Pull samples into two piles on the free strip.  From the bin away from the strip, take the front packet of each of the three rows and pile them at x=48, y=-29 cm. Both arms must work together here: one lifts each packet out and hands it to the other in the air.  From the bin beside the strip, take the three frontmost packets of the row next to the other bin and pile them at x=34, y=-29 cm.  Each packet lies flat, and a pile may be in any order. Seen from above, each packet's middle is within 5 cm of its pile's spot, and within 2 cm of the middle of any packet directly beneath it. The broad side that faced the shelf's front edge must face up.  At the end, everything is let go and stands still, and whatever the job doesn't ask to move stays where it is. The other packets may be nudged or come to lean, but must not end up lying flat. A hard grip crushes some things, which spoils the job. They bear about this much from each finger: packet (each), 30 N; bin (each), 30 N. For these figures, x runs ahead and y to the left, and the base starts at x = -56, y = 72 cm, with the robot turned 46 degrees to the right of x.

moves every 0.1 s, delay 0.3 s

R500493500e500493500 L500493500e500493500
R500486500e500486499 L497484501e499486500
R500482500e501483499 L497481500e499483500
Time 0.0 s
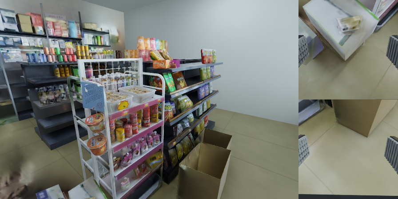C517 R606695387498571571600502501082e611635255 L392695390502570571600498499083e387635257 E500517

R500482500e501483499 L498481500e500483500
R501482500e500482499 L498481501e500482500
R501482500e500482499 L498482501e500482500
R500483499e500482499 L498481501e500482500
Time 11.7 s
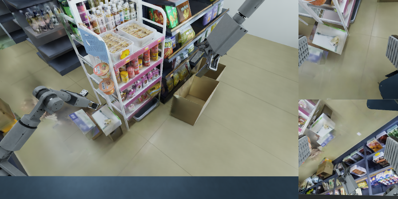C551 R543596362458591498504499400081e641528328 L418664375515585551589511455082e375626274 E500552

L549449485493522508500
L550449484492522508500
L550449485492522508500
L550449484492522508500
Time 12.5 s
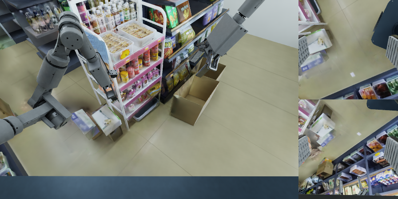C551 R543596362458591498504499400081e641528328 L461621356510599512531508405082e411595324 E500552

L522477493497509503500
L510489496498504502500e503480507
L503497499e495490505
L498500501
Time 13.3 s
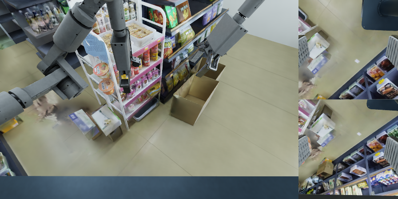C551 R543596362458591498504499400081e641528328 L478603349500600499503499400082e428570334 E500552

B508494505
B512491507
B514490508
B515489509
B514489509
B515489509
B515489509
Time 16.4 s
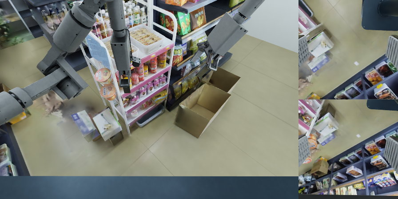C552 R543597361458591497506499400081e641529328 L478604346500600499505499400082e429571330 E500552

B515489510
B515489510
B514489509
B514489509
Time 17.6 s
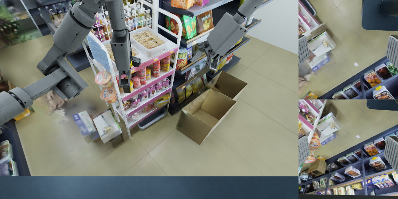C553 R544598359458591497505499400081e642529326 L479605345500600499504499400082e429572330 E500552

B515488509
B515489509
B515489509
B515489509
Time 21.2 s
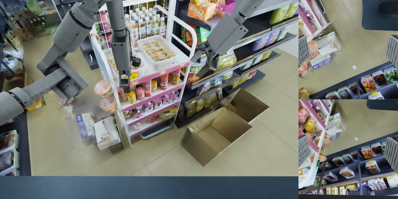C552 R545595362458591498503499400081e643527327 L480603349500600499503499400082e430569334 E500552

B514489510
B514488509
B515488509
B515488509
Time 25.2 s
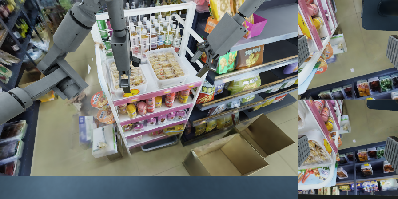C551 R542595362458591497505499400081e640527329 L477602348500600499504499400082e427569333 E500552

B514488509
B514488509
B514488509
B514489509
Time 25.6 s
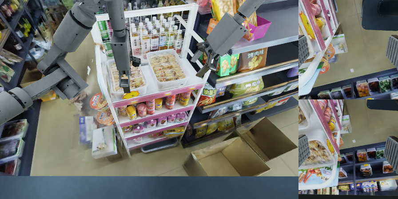C551 R541596364458591497505499400081e639527331 L476603350500600499504499400082e426570335 E500552

B514489510
B514489510
B514489509
B514489509
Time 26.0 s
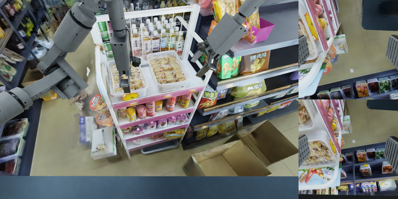C551 R544596364458591497505499400081e642528331 L478603349500600499505499400082e429570334 E500552

B514489509
B514489509
B514489509
B515488509
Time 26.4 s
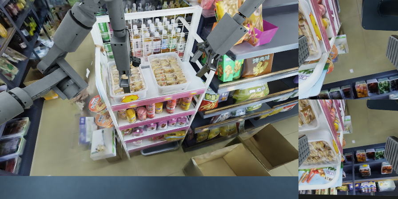C552 R546593364458591498504499400081e644524330 L481600351500600499503499400082e431567335 E500552

B515488509
B515488510
B514489510
B514489509
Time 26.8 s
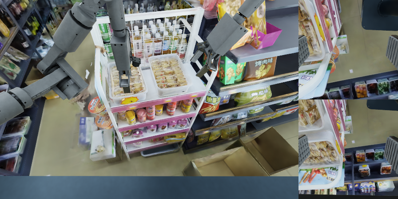C551 R544594365458591497505499400081e642526333 L479601351500600499505499400082e429568335 E500552

B514489509
B514489509
B514488509
B514489509
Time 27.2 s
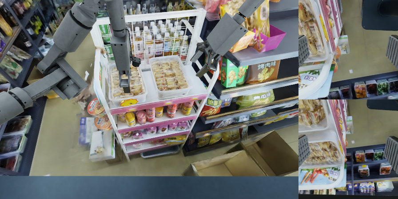C552 R544595363458591497505499400081e642527331 L479602349500600499505499400082e429569333 E500552

B514489509
B514489509
B514489510
B514489510
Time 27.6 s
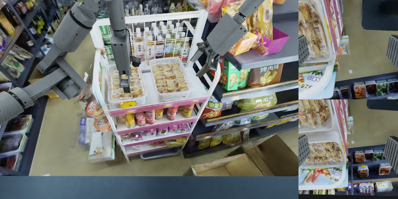C552 R542596358458591498503499400081e640528324 L477603345500600499503499400082e427570330 E500552

B515489509
B515489509
B515489509
B515489509
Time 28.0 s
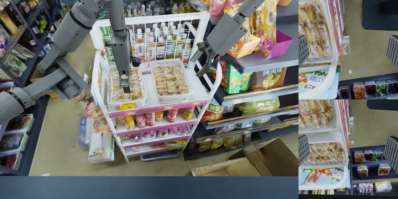C551 R546592363458591497505499400081e644523330 L481599349500600499504499400082e431566334 E500552

B515489509
B515489509
B515489509
B515490510
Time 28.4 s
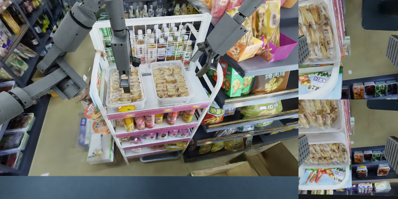C552 R545597363458591497505499400081e643528330 L480604349500600499504499400082e430571333 E500552

B514490509
B514490510
B514490510
B515490509
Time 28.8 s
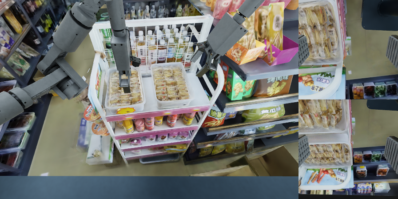C552 R546598366458591497505499400081e644529333 L481605351500600499505499400082e431572336 E500552

B515489509
B515489509
B515489509
B515490509
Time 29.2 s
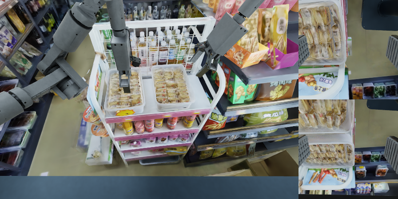C552 R547595360458591497506499400081e645527328 L482603346500600499505499400082e432569330 E500552

B515490509
B515490509
B515489509
B515489509
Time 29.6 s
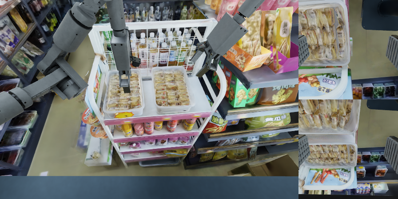C551 R543593366458591497506499400081e641525334 L478600351500600499505499400082e429567335 E500552

B515489509
B515490509
B515490510
B515490510
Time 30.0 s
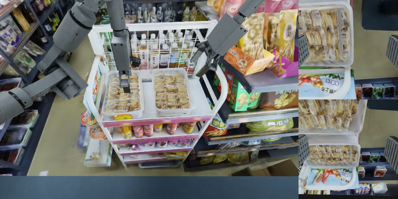C552 R544596364458591497505499400081e642527331 L479603350500600499504499400082e429570335 E500552

B515490509
B511492506
B507495504
hold
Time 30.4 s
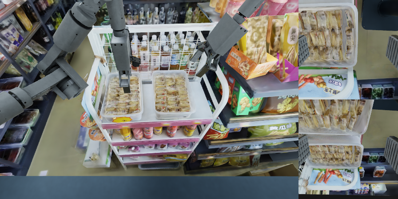C552 R545593363458591497505499400081e643525329 L479600349500600499504499400082e430567333 E500552

hold
hold
hold
hold
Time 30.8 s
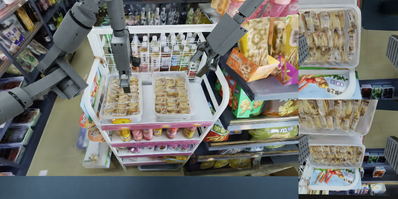C552 R539594360458591498504499400081e636526326 L473601347500600499503499400082e423568332 E500552

R500500500500500500487 L500509500500500500460
R500500500500500500487 L500518499500500500460
R500499500500500500490 L500534498500500500460
L500548498500500500468e479524495
L498550497500500500488e477521495
L496546498
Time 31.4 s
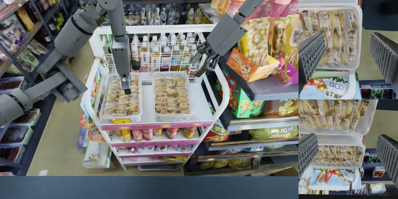C552 R539594360458591498504499400066e636526326 L473607347500600500504500400042e421572331 E500552

L498536498
L499527498
L499518499e490501501
L499512499e490496504
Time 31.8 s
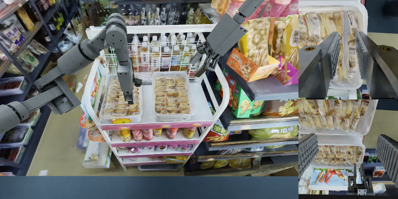C552 R539594360458591498504499400066e636526326 L473627346500600500504500400019e414582328 E500552

L497506502
L499503501
hold
hold
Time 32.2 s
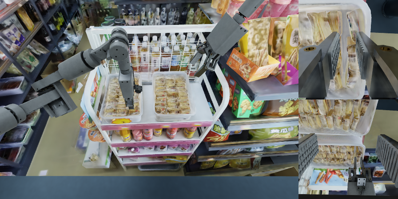C552 R539594360458591498504499400066e636526326 L473634346500600500503500400019e411584328 E500552

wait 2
L500505499
L501511499
L501517499
L501521498e494503499
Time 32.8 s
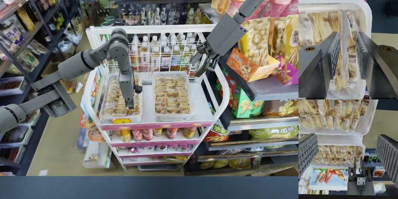C552 R539594360458591498504499400066e636526326 L473634346500600500503500400019e411584328 E500552

L500518498e493500501
L498513501
L499512501
L499511500
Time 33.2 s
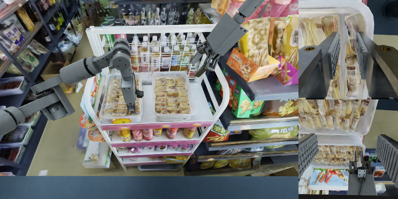C552 R539594360458591498504499400066e636526326 L474642345501600500503500400019e409586327 E500552

L499508499
L500507499e496495503
L500503500500500500495e497494504
L498500502500500501495
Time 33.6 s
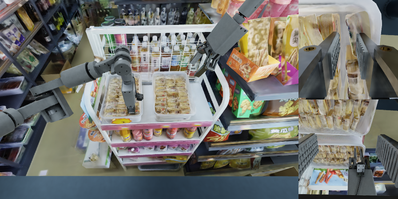C552 R539594360458591498504499400066e636526326 L474647346501600501503501400019e408587326 E500552

hold
hold
hold
hold
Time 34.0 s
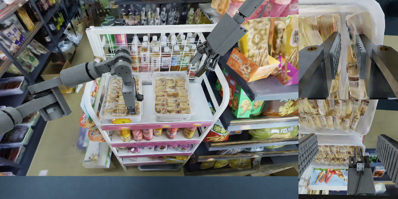C552 R539594360458591498504499400066e636526326 L474648346501600501503501400017e407586327 E500552

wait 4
L500494499
L500489499
R500500501 L500472500
L500456501
R501500501 L505452504499496497500
L508453505497492495500
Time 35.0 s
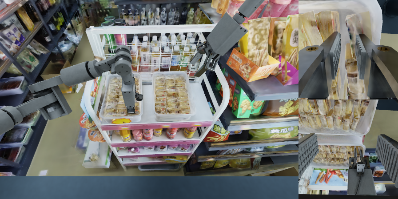C552 R539594360458591498503499400066e636526326 L473645345499600500503500400017e407584328 E500552

R501500502501500501500 L512465507494485493500e500479510
R501500502 L517478510492479491500e496487507
L517484511492476490500
R500500501 L518487510491475489500
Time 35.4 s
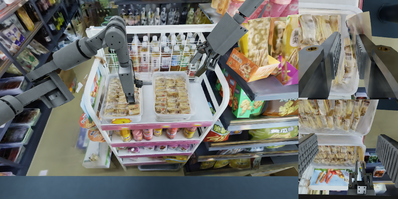C552 R539594361458591498503499400066e636526326 L475627346503600497509497400017e410577332 E500552

R496499502500500501500 L518488511490476489500
R491499501 L517488511490475489500
R485498501 L517488510490475489500
R480497501500500501500 L517489510490476489500
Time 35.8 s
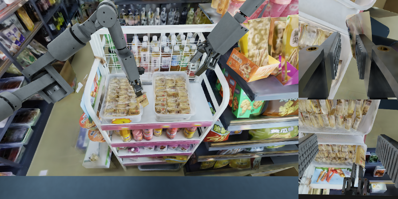C552 R539593362457590499503501400066e636526326 L484619351523596487546478414017e407574334 E500552

R479497501 L518489510490475489500
R479497501500500501500 L518488511490475488500
R478497501 L517488511490476488500
R479497500500500501500 L516489510490476489500
